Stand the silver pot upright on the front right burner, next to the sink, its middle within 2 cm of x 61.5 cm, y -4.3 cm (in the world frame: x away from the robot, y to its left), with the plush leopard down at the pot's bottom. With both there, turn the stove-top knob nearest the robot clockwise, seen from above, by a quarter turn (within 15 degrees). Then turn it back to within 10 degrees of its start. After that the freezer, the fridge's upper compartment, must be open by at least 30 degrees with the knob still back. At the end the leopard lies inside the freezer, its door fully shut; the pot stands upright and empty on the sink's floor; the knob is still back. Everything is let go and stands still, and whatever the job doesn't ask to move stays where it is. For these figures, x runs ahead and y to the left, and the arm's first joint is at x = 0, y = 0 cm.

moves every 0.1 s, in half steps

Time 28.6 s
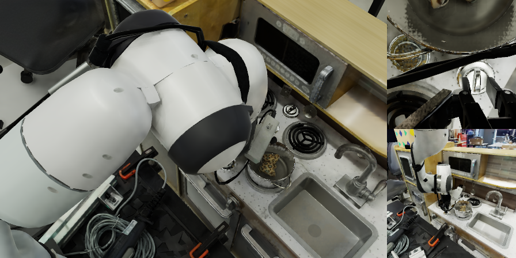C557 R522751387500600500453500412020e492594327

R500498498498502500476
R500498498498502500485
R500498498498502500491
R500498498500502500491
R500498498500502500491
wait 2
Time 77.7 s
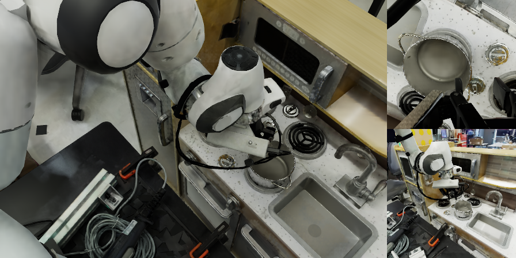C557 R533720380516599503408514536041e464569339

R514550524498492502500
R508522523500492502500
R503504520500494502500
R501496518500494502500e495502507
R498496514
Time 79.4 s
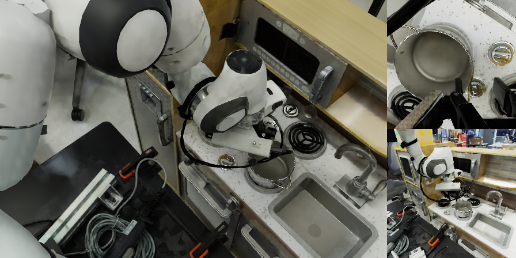C557 R535727383514599502406513533041e466575343

hold
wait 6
R502510500
R502520500
R504546499498500502500
R508568499496500503500
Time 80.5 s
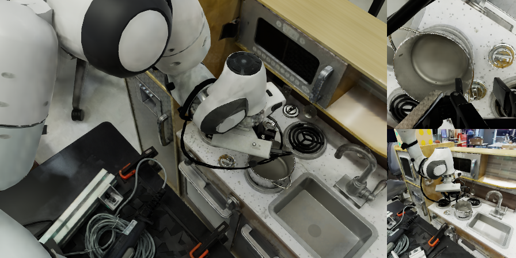C557 R535729383514599501406513532041e467577344

R511574502
R511572504
R511556506500502502500
R512538508
R510520510
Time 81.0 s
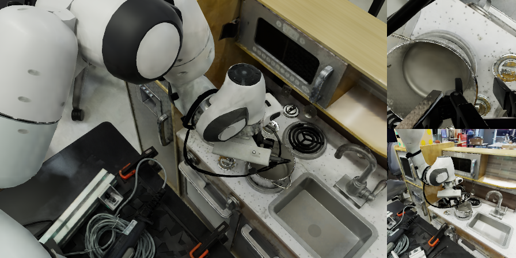C557 R536739382513599497406513531041e469585348

R508510511
R506504509504502501460
R503502508504502501460
R501504506504502501462
R501504504504502501471
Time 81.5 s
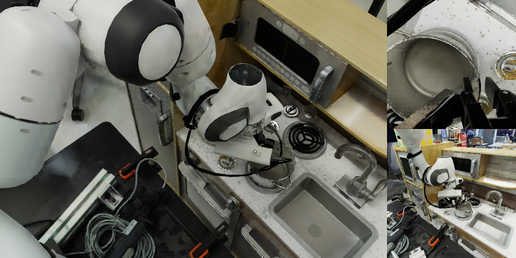C557 R536740383513599498406513531016e470586348

R499504504504502501480
R501504504502502502488
R500502502502500500495
R500502502502500500495
R498502500500500500495
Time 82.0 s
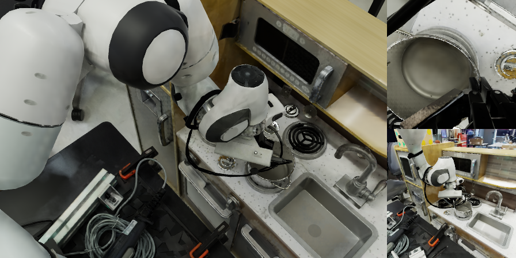C557 R537740383512599499406512532005e471586347

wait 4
R498478500502500498495
R500452500504500497495
R522440474
R542430448503500495495
R570436411
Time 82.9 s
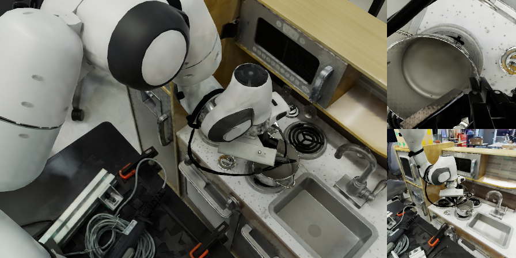C557 R540736381514599501407513533005e473584344

R588448385
R596462374
R598470373
R596474384
R597476394
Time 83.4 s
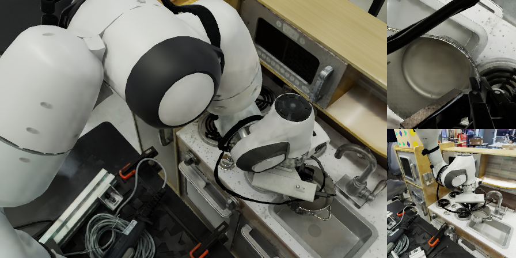C557 R559733358515599501407514534005e483583332

R586494412
R575518426498496502495
R547562457496496503495
R528600483496496503495
R513622502497496505495e545604504
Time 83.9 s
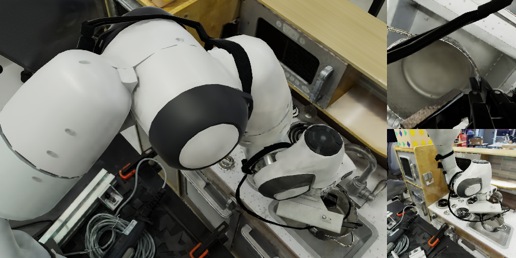C557 R570738345515599501407514535005e491587324

R510628508496496503495e542612507
R516608507
R521586504498500500495
R525554504
R525528504
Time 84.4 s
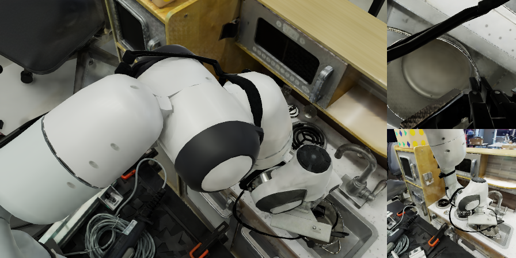C557 R568759346512599500406511532005e496605325

R521508504
R517498503
R513492502
R508494499
R508494499
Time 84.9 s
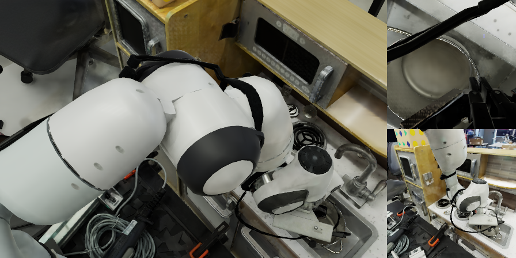C557 R570761346513599500406512532005e497607325

R506494497
R506494497
R504496497
R501496496
R500498498
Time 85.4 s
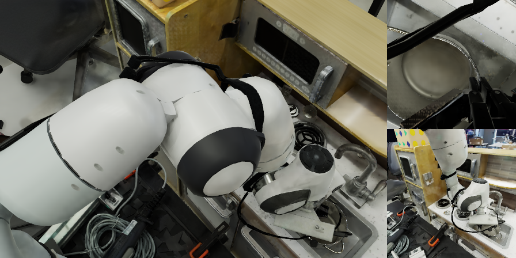C557 R571760346513599500406512532005e497607325

hold
hold
hold
hold
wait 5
R498498500500500500531
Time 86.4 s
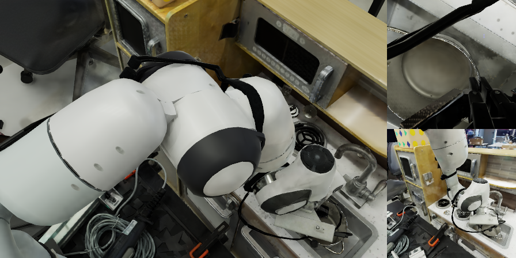C557 R571760346512599499406512532006e497607325

R498498500500500500531
R498498500500500500529
R498498500500500500521
R498498500500500500512
hold
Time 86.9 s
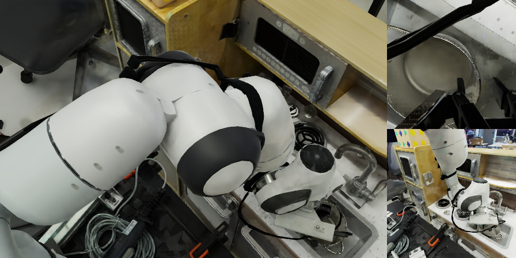C557 R571760346512599499406512532036e497607325

hold
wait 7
R496480499
R494462499
R487426498500500498500
R481394497
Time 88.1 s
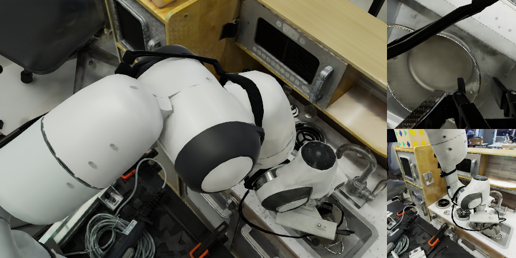C557 R571755346513599499406513532035e496602325

R466370494502500498514
R454354490502500498514
R442352482502500498525
R437354478502500498517
R444384479502500498518
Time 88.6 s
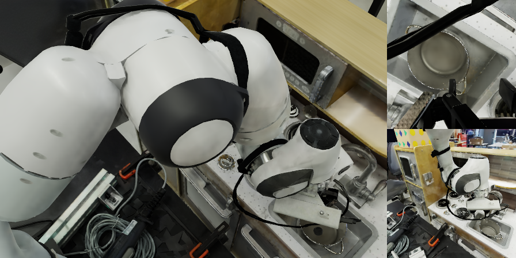C557 R566731345515599500407514533059e488582323

R453410484502500500513
R467448487500498500505
R481474493
R491492495
hold
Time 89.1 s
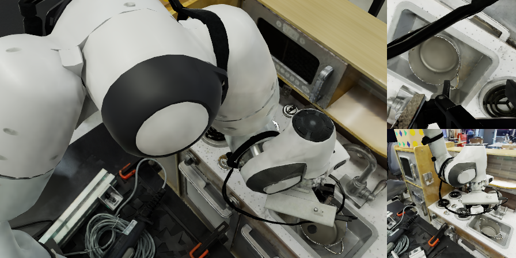C557 R561722343515599501407514533068e482572320

hold
R507498503
R507498503
R507498503
R507498503
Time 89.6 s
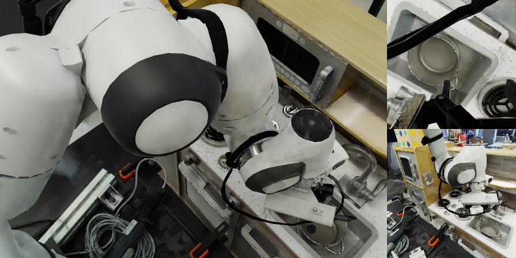C557 R560722343515599500407514533068e482572320

R506498501
R506498501
R506500501
hold
hold
hold
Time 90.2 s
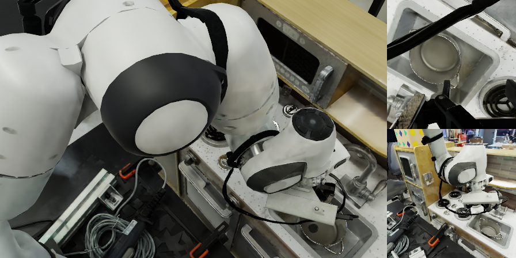C557 R561722343516599501406515532068e482572320

hold
hold
hold
hold
hold
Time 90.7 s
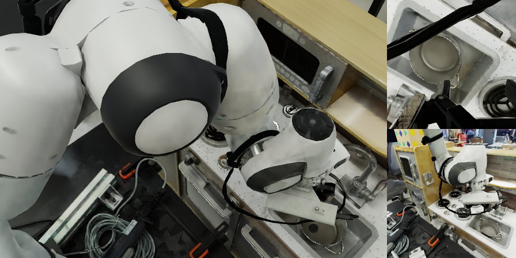C557 R561722343516599501406515532068e482572320

hold
hold
hold
hold
hold
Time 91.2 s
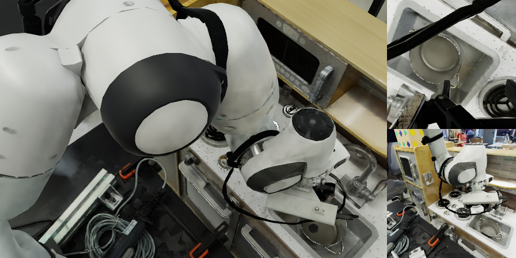C557 R561722343516599501406515532068e482572320

hold
hold
hold
hold
hold
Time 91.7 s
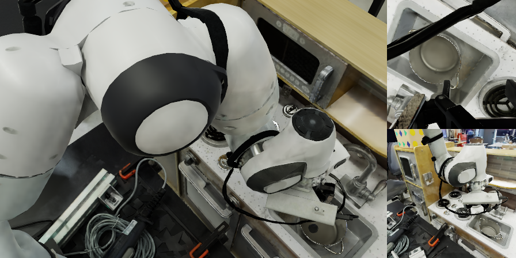C557 R561722343515599501406515532068e482572320

done
